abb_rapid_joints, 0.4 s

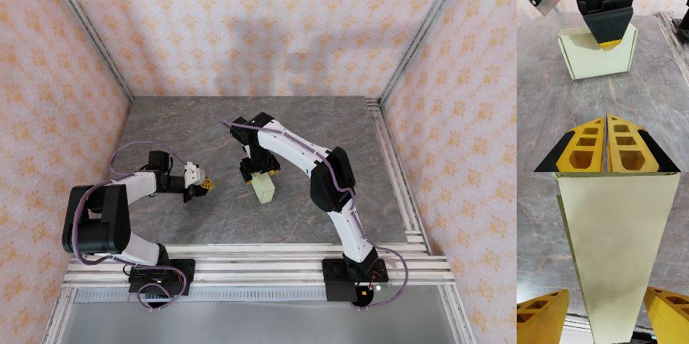R joints 45 129 118 -83 -1 21, 297 -7 94, -8 -3 -100, 39 -92 0, 71. L joints 5 88 37 -20 63 71, 262 163 88, 17 -88 -44, -98 -18 -1, 0. Camera -111 2 851, 49 0 -87, 0 -100 0
T_ROB_R: MoveAbsJ [44.9,129.3,117.6,-82.6,-1.1,21.4], vmax, fine, tool0;
T_ROB_R: g_MoveTo 70.8;
T_ROB_L: MoveAbsJ [4.9,88.5,36.7,-20.1,62.8,70.7], vmax, fine, tool0;
T_ROB_L: g_MoveTo 0.0;

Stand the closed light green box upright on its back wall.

T_ROB_R: MoveAbsJ [49.1,108.4,98.2,-69.1,5.0,25.6], vmax, fine, tool0;
T_ROB_R: g_MoveTo 72.1;
